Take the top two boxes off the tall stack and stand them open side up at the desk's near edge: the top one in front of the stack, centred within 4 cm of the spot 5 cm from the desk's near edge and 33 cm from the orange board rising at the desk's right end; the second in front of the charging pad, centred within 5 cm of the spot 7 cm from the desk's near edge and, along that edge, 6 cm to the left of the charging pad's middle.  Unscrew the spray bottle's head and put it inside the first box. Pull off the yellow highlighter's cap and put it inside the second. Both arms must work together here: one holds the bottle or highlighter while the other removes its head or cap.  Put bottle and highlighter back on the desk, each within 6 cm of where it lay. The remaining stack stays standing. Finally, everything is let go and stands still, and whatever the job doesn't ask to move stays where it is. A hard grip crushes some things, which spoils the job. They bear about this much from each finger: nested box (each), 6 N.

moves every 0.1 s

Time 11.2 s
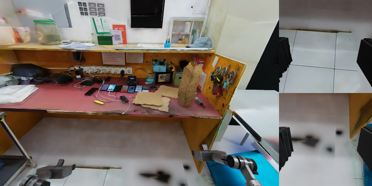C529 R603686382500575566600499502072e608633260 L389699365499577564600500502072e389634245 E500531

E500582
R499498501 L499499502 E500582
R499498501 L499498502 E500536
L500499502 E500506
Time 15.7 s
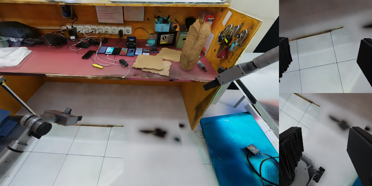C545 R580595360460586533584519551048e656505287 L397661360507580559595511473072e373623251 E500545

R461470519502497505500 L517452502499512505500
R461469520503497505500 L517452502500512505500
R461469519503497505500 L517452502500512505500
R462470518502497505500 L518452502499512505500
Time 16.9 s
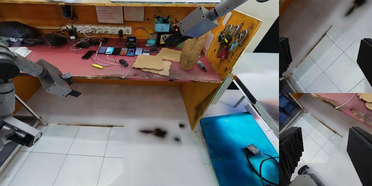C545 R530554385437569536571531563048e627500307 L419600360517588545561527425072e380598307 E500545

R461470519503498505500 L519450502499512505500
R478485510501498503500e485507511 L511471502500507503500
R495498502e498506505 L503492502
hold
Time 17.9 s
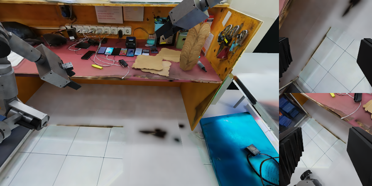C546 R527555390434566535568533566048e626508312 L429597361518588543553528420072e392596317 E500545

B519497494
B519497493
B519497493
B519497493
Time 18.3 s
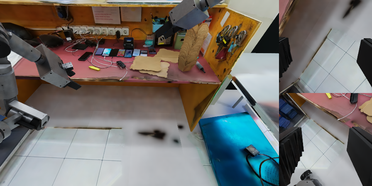C545 R524553390434566535568533566048e623506312 L426595361518588543553528420072e389593316 E500545

B519498493
B518498493
B518498493
B518497494
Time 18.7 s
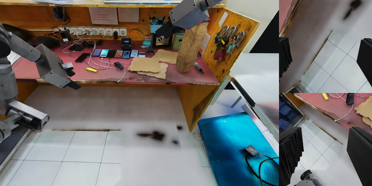C545 R524548390435566537569533564048e621502310 L425591364519588543551528419072e387589320 E500545

B519497494
B519497493
B519497493
B519497493
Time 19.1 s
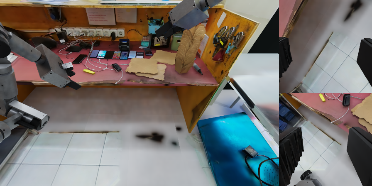C545 R525548390434566535568533566048e624501312 L427590362518588543553528420072e389588317 E500545

B519497493
B519497493
B519497493
B519497493
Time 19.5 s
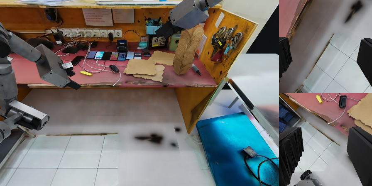C545 R526548386434566535568533566048e624501308 L427591358518588543553528420072e390589314 E500545

B519498493
B519498493
B518498493
B518497494
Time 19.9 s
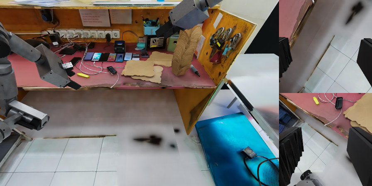C545 R526548388434566536568533565048e624502310 L427591361518588543553528420072e389589316 E500545

B518497494
B519497493
B519497493
B519497493
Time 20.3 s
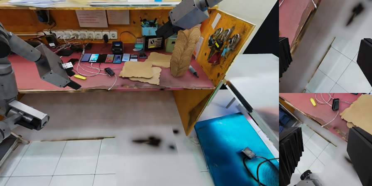C545 R526548388434566536569533565048e624501309 L428590361518588543552528419072e390588317 E500545

B519497493
B519497493
B519498493
B519498493
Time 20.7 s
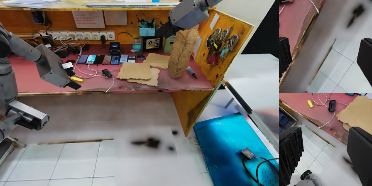C545 R522551392434566536569533565048e620504314 L423593365518588543552528420072e386592321 E500545

B519498494
B519497494
B518497493
B518497493
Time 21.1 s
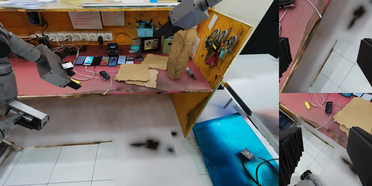C545 R525548388434566536568533565048e624501310 L426590360518588543553528420072e389588316 E500545

B518497493
B519497493
B519497493
B519498493
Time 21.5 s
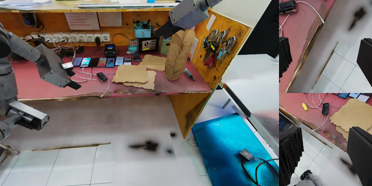C545 R523549390434566535567533566048e622502313 L424591361517588543554528421072e388589316 E500545

B519498493
B519498493
B519497493
B519497493
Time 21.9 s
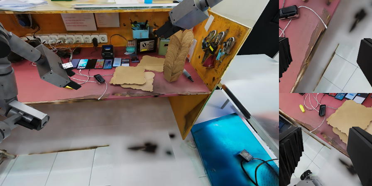C545 R524550390434566534567533567048e624504313 L426593360517588543554528421072e389591315 E500545

B519497493
B519497493
B519497494
B518497494
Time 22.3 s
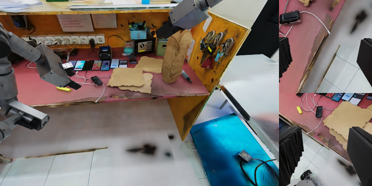C545 R528550387434566535568533566048e627503310 L430592359518588543553528420072e393591314 E500545

B518498493
B518498493
B519498493
B519497493
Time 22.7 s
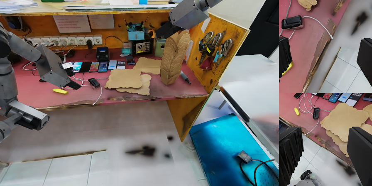C544 R524546391434566535568533566048e624500313 L426589362518588543553528420072e389587318 E500545

B519497493
B519497493
B519497493
B519498493
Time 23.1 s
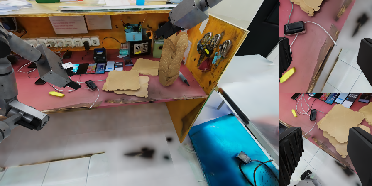C545 R523546392434566536568533565048e622500314 L425589364518588543553528420072e387587320 E500545

B519498494
B519498494
B519497493
B519497493
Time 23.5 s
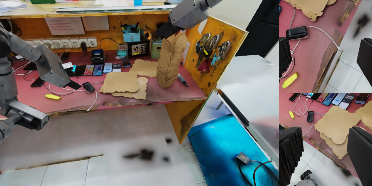C545 R523550390434566535568533566048e622503312 L425592361518588543553528420072e388590317 E500545

B519497493
B519497493
B519498493
B518498493
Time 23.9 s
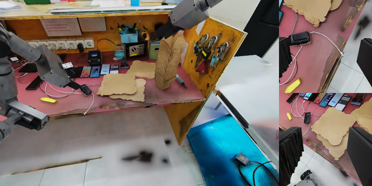C545 R524551388434566535568533565048e622504310 L425593360518588543553528420072e388591316 E500545

B518498493
B518497494
B519497494
B519497493
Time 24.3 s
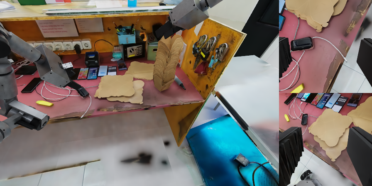C545 R523549389434566536568533565048e622502310 L425591361518588543553528420072e387589316 E500545

B519497493
B519498493
B519498493
B519498493
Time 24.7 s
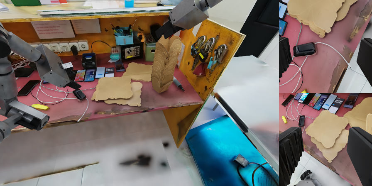C545 R524552388434566535568533566048e623506310 L426595360518588543553528420072e389593315 E500545

B519497493
B519497493
B519497493
B519498493
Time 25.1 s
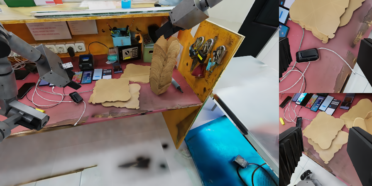C545 R523552384435566536569533565048e621505304 L424594357519588543552528419072e386592313 E500545

B519498493
B519498493
B519497493
B519497494
